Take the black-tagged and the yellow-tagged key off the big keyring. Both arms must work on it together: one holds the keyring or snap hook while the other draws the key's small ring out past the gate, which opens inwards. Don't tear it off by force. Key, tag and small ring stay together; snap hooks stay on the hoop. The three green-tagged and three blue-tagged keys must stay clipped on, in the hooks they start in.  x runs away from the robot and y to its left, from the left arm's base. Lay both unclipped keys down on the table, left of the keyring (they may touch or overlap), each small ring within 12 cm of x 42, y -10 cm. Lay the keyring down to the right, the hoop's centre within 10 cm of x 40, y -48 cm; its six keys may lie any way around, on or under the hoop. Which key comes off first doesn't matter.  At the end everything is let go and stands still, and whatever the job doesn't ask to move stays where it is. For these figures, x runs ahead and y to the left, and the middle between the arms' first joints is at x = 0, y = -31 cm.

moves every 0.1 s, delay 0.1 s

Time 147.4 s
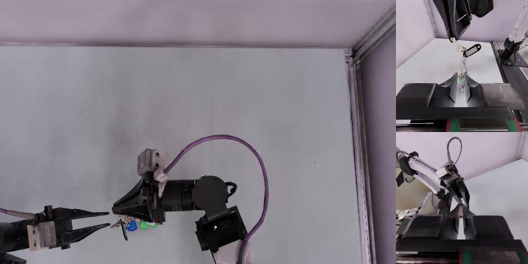C578 R462688254400502501502544590007 L455706244598499520519498402017

hold
hold
hold
hold
hold
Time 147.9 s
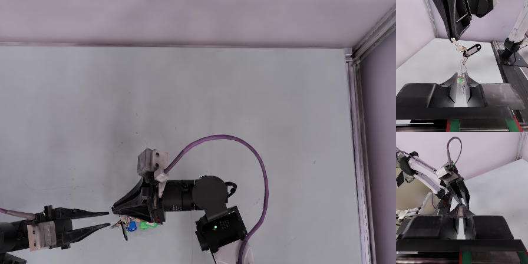C578 R462688254400503501502544590007 L455706244598499520519498402017

hold
hold
hold
hold
hold
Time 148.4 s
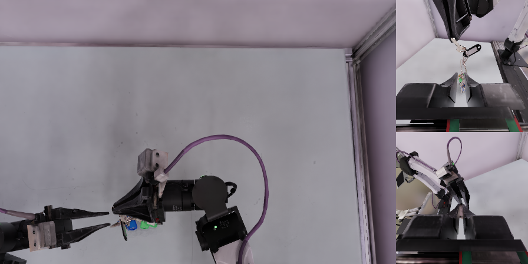C578 R462688254400503501502544590007 L455706244598499520519498402017

hold
hold
hold
hold
hold
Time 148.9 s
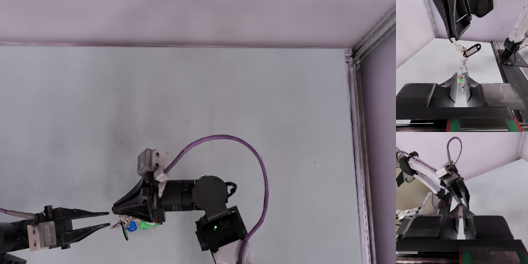C578 R462688254400503501502544590007 L455706244598499520519498402017

hold
hold
hold
hold
hold
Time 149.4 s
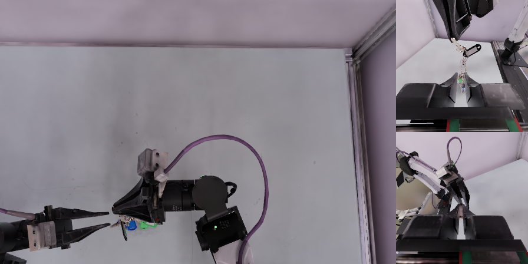C578 R462688254400503501502544590007 L455706244598499520519498402017

hold
hold
hold
hold
hold
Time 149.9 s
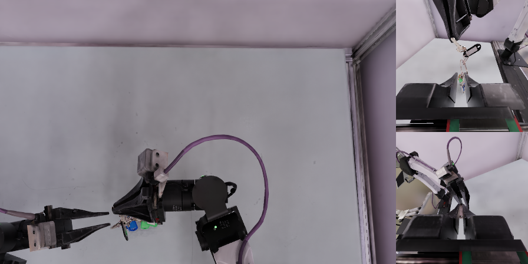C578 R462688254400503501502544590007 L455706244598499520519498402017

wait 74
L505499499500496500500
L510498498500492500500
L513498497500489500500
L510498496500488500500
L506497498500487501500
L504499500499487501500
L504501500499488501500
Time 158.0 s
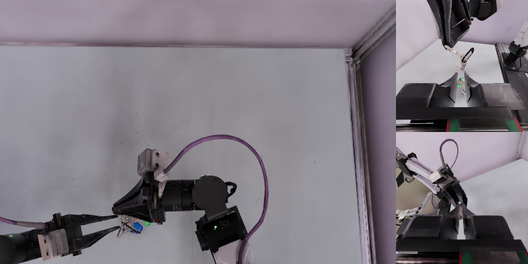C578 R462688254400503501502544590007 L461705243596498528528499404017

L504503499498489501500
L501505500498490501500
L498504501498493501500
L496503500499495501500
L496502499499497501500
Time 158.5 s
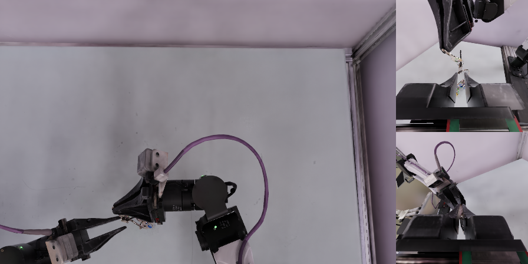C578 R462688254400503501502544590007 L464705243593499537537499407017

L497502498
L497502497
L497501497
L498502497
hold
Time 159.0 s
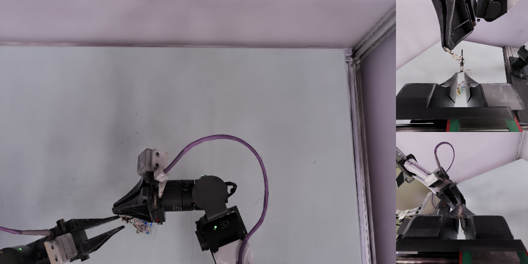C578 R462688254400503501502544590007 L463705243592500539539498408017

hold
hold
hold
hold
hold
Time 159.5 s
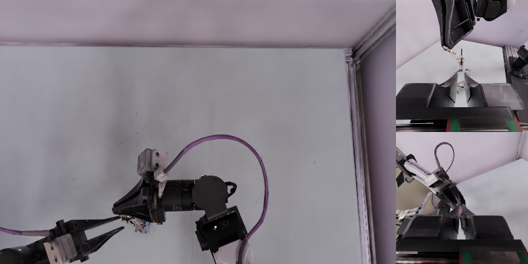C578 R462688254400503501502544590007 L463705243592500539539498408017

hold
hold
hold
hold
hold
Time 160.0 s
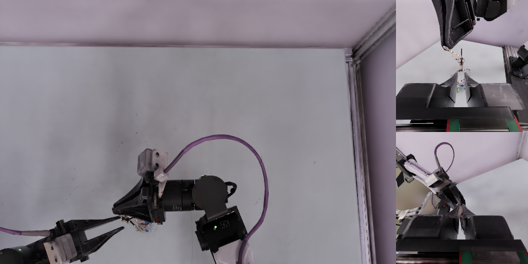C578 R462688254400503501502544590007 L463705243592500539539498408017

hold
hold
hold
hold
hold
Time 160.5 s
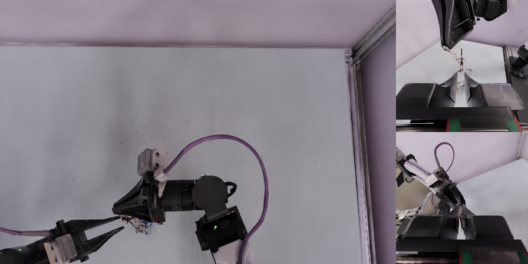C578 R462688254400503501502544590007 L463705243592500539539498408017

hold
hold
hold
hold
hold
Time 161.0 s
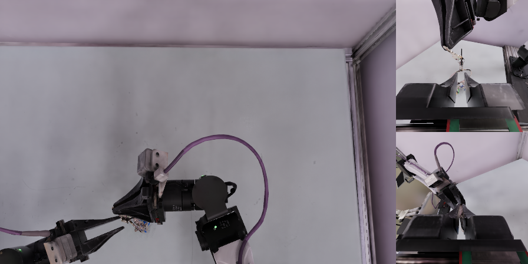C578 R462688254400503501502544590007 L463705243592500539539498408017

hold
hold
hold
hold
hold
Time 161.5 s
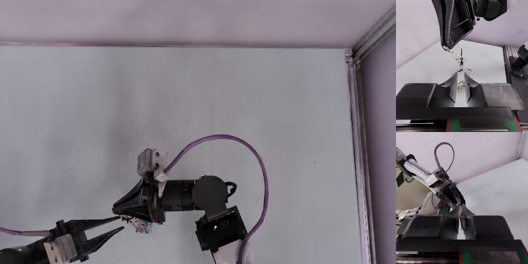C578 R462688254400503501502544590007 L463705243592500539539498408017

hold
hold
hold
hold
hold
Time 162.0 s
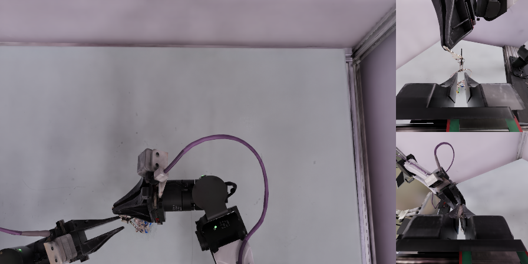C578 R462688254400503501502544590007 L463705243592500539539498408017

hold
hold
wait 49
R501500501500509500494 L498500498500500500540
R503500501500517500494 L496500495500500500540
R505499501500525500494 L495500493500500500540
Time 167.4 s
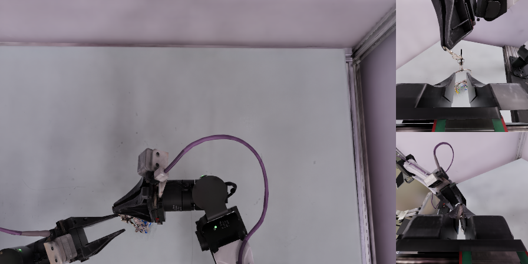C578 R463690254400503504505545589007 L463706243592500539539498408042

R506490501503529500494 L495499490500500500515
R505484503505530500494 L497497489501500499510
R506487506504531500494 L498497488
R508494508503532500494 L500500489
R509498509501531500494 L502500489
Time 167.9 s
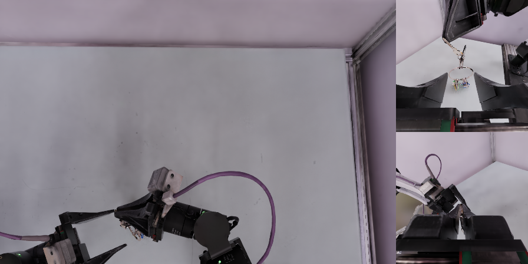C578 R464689252405504530529545585007 L462708240592502539539497408070

R509497510502526500494 L502497492503499498500
R510493511503524500494 L502495493503499498500
R511491510503523500494 L502495494503499498500
R510492507503522500494 L502495494503499498500
R509491504504518500494 L501495495502499498500
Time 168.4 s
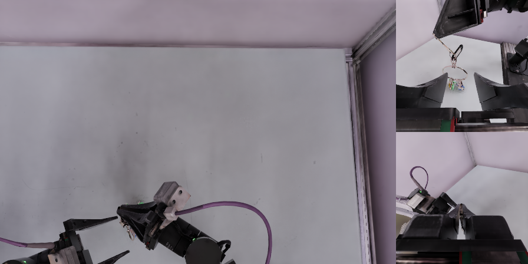C578 R466691253419507558554545571007 L463711236592502539539497408070

R510491505504521500494 L500494497502499498500
R512491505504525500494 L499492499502499498500
R511491504504521501494 L499492499
R511489504504515501494 L500493499
R512489507504510501494 L500493499
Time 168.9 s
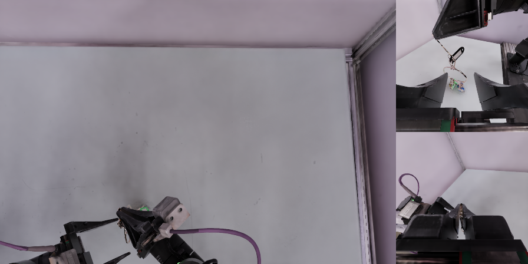C578 R466692252432508572568544559007 L463711235592502539539497408070

R510489505504507501494 L500493499
R507488503504504502494 L499494499
R506487501504503502494 L499497499
R505488500504502502494 L500500500
R503490500504501501494
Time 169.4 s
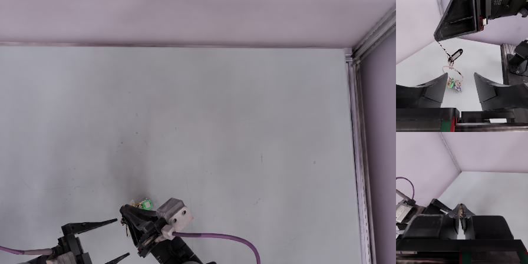C578 R468691253436508577571543555007 L463709235592500539539499408070

R501494500
R499498501
R499498501
hold
hold
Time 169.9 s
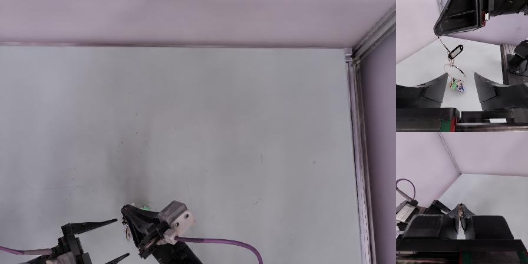C578 R469689253437505577572542556007 L463709235592499539539499408070

hold
hold
R499502500
R499503500
R499503500
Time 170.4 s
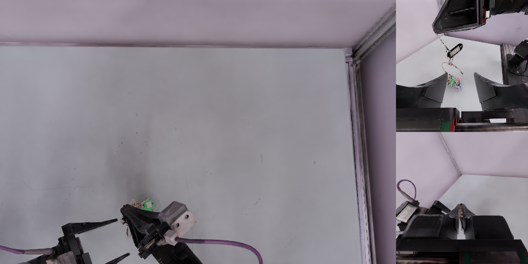C578 R469688253437504578572542556007 L463710235592500539539498408070

R499502500
R499502500
R499502500
R499502500
R499502500
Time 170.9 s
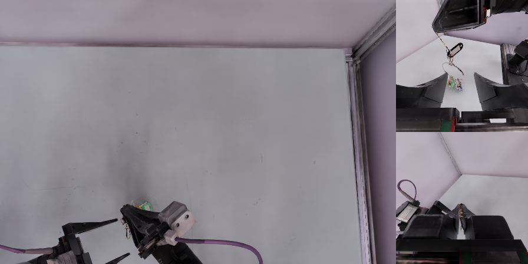C578 R469688253437504578572542556007 L463710235592500539539498408070

R499502500
hold
hold
hold
hold
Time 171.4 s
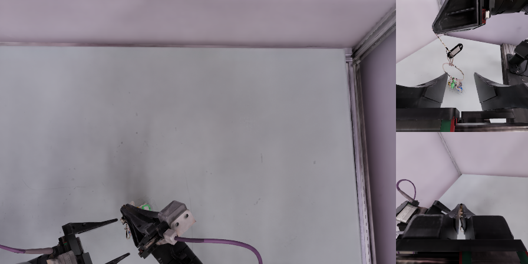C578 R469689254437505578572542556007 L463710235592500539539498408070

hold
hold
hold
hold
hold
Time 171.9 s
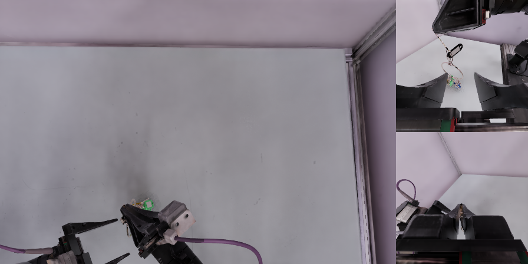C578 R469689254437505578572542556007 L463710235592500539539498408070

hold
hold
hold
hold
hold
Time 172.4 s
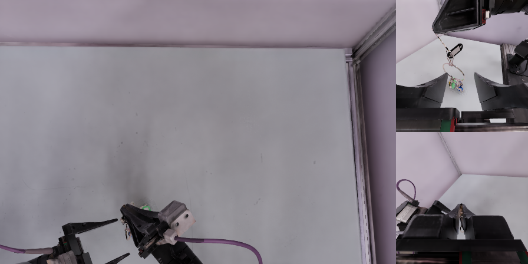C578 R469689254437505578572542556007 L463710235592500539539498408070

hold
hold
hold
hold
hold
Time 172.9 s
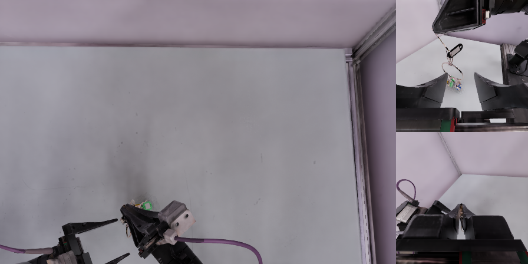C578 R469689254437505578572542556007 L463710235592500539539498408070

hold
hold
hold
hold
hold
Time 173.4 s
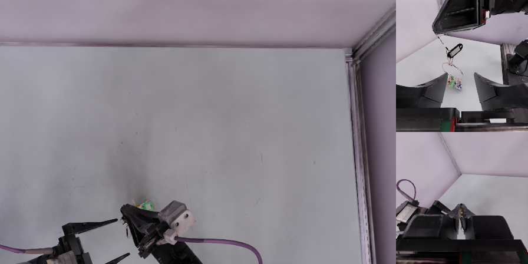C578 R469689254437505578572542556007 L463710235592500539539498408070

hold
hold
hold
hold
hold
